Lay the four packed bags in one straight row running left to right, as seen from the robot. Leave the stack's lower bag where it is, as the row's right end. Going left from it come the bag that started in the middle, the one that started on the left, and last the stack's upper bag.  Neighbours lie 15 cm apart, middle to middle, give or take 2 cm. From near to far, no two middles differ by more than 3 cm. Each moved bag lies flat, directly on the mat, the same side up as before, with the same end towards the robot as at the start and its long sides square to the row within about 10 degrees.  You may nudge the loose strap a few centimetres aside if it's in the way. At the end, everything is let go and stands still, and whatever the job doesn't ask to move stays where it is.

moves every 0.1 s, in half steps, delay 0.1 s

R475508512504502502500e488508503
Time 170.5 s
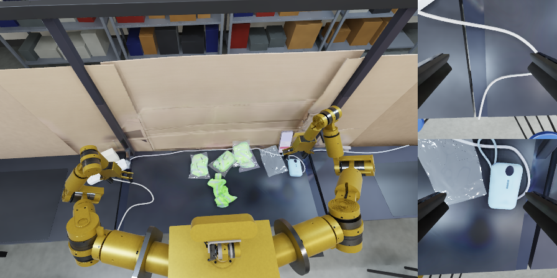C560 R617794386502600502600498504091e650743351 L379794351501600503600499503093e343748322

R411524543516506507500e451524509
R331536568529508514500e411542512
R265528571537508522500e379550512
R234502555536504530500e369544506
R254478531532500532500e384532501
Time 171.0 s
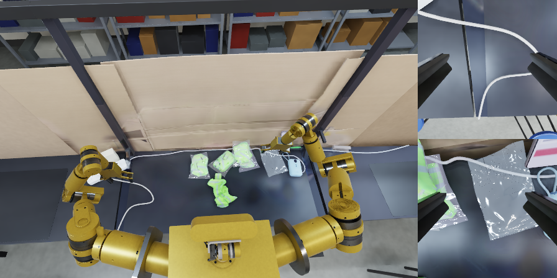C560 R580800401491597524599510496091e635751352 L379794351501600503600499503093e342748322

R333472510521498523500e422520497
R430484500507498510500e466508498
R484494501
hold
hold
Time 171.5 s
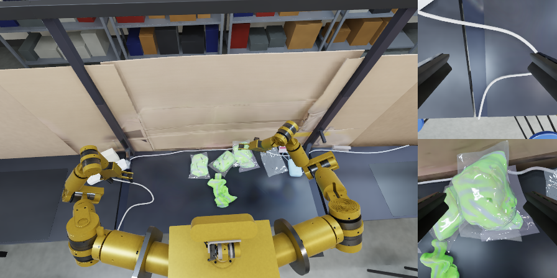C560 R552797403478591535597524499091e620755352 L379794351501600503600499503093e344748322

hold
L516504507e510502507
L559516524496498494500e533506524
L616532543493498490500e567510546
L665544558493498492500e602510563
L700552567496498494500e634506573
L722554568500500498500e658498568
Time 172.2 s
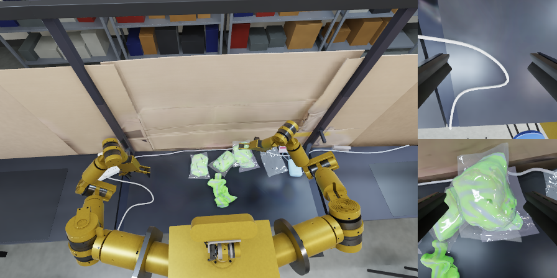C560 R552797403478591536597524498091e620755352 L405802362507600499600493507093e359749331

L730552565508502504500e677486559
L728544564517504509500e684474542
L715530562527508510500e679466523
L691512556533508510500e662462504
L659498548532508508500e639464493
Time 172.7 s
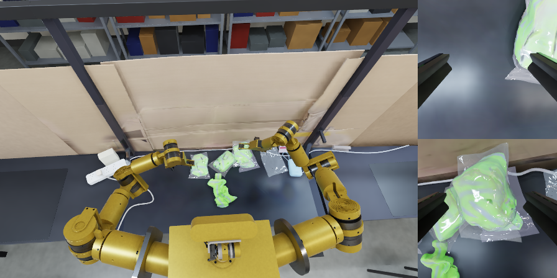C560 R552797403478591536597524498091e620755352 L461813380502599514600497506093e400745342

L622488536528508506500e605470487
L573488521518506503500e561480488
L530494506508504502500e524492496
L506498500
hold
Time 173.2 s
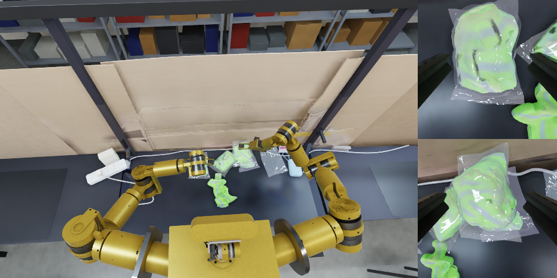C560 R552797403478591536597524498091e620755352 L483812387500595531600500501093e420739340

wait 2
R498512502 L500508502
R494522506 L498516504
R496518502 L498512502
R496518502500498500500 L498512502
R494524506 L500516504500498500500
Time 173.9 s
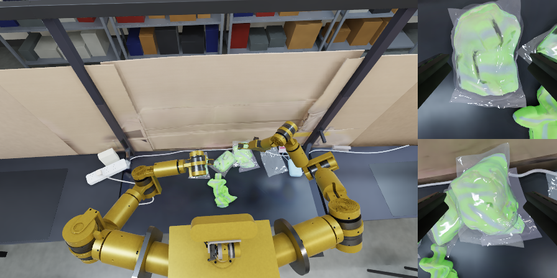C560 R551799405478590536597525498091e620756351 L482813387500595531600500501093e420740340

R496518502 L500512502e494492506
R496518502 L500512500e494490506
R494522506e506502498 L496512508
R496518502e508498501 L498510504
R496516502498498500500 L498512502
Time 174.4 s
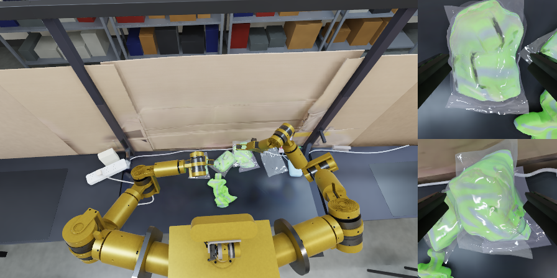C560 R549804406477590536597525499091e621758350 L482817388499595531600500502093e419739341

R494520506 L500514504500498500500
R496516504 L500512502
R496516502 L500510500
R496518502500498498500 L500512502e496494504
R496520502 L498514502e494494506
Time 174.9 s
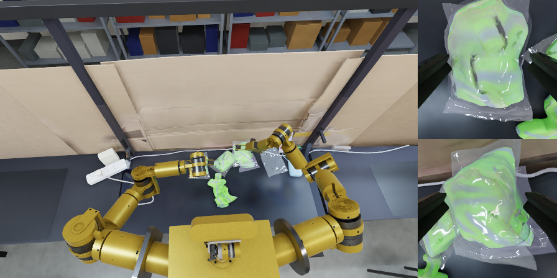C560 R549808407477591536597525499091e621759349 L482820389499595531600500503093e419740340

R496512500500498500460 L496506506500500500460
R498504498500500500460 L498502502500498500460
R500500500500500500460 L500500500500498500460
R500502500500500500460 L500500498500500500460
R502502500500500500460 L500500498500500500460
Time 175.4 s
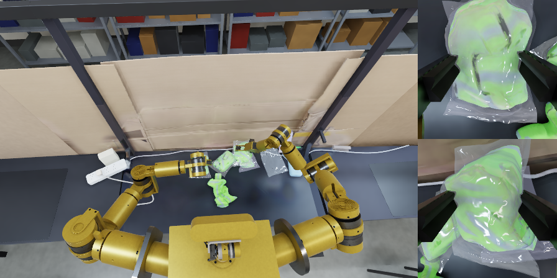C560 R548810408477590536597525500073e621759349 L482821390499595532600500503069e419739341

R500500498500500500460 L500500500500500500460
R500490498 L500494502
R500478500 L498488502
R500472502 L500486504
R498470502 L500484506
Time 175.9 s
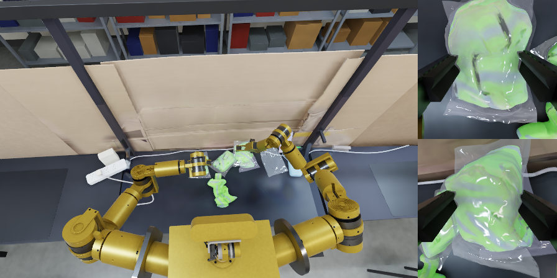C560 R549808407478591535597524500073e620758349 L482820390499595531600500504069e419739341

R498470502 L499482508
R498470502 L499484508
R498482502 L500490504
R498492502 L500496502e496490506
Le496490506
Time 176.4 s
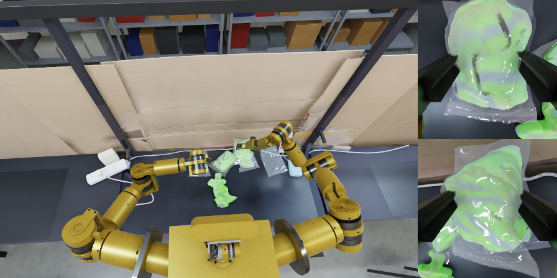C560 R548803407478591535597524500073e619756352 L481817390499595531600500504069e419737342

L498496504
hold
hold
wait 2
L493502510
L489504517
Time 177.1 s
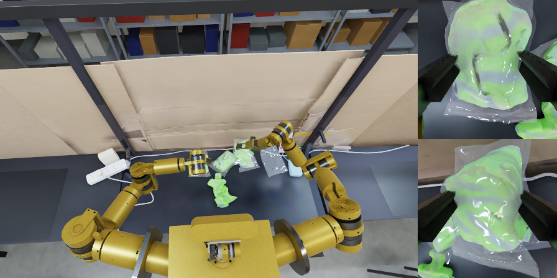C560 R548803407478591536597524500073e619755352 L481817391499595531600500503069e418736342

L487506521
L487508521
L489514513
L494520508
L498516502
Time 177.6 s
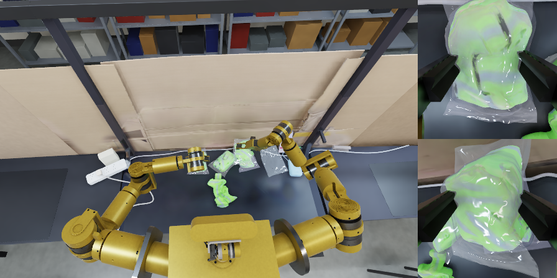C560 R548803407478591536597524500073e619755352 L479819395499595531600500503069e417736343

L498506500498502500523
L500500500500502500523
L500500500500500500521
L500500498500500500506
hold
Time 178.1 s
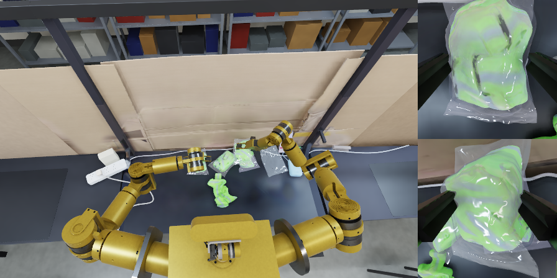C560 R548803407478591536597524500073e619755352 L479820395499595531600500503091e417737343

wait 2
L500488498
L500478494
L502478494
L500478494
L501474492e495478510
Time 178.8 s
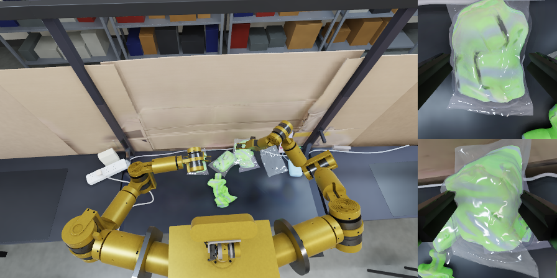C560 R548803407478591536597524500073e619755352 L479817394499595531600500502091e416735343

L500478494e496480508
L498476498
L500474494
L502478496
L502490498
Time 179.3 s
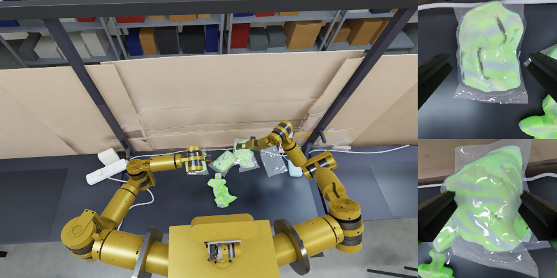C560 R548803407478591536597524500072e619755352 L478811392499595531600500503091e415732345

hold
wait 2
L484498495496498500500e486500503
L441490482488496499500e449502513
L386476469480494497500e399502520
L342458458476494496500e359502517
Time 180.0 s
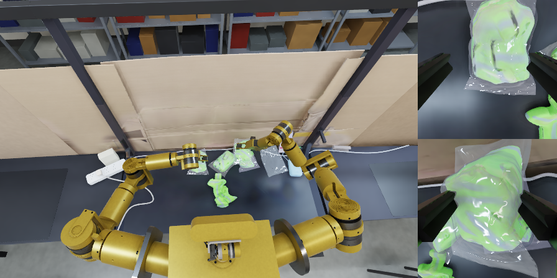C560 R548803407478591536597524500072e619755352 L471809388499597525600500504091e408731346

L315442452478494497500e337500504
L307432450486496497500e334498488
L315434452492498499500e345496474
L346446460e378494470
L401466476502500500500e421496475
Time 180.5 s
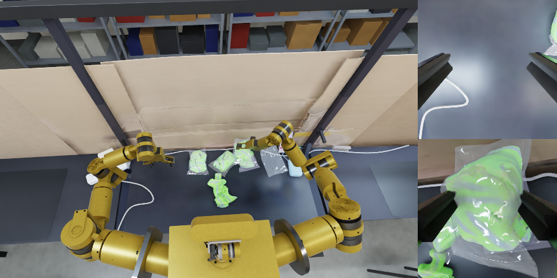C560 R548803407478591536597524500072e619755352 L426794375500600510600500506091e373731345

L458488491e469498488
L490498499
hold
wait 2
R484502495498498502490e492498501
R439504482496492504490e470494504
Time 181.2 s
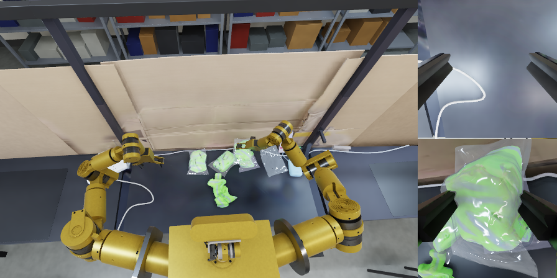C560 R548802407477591535597524500072e618755352 L417791373500599511600499506091e364731343

R378506460492482507490e437486506
R326502435489474509490e407478506
R297498411491468509490e388466503
R284494392494464508490e376454496
R291494381496464502490e369442488
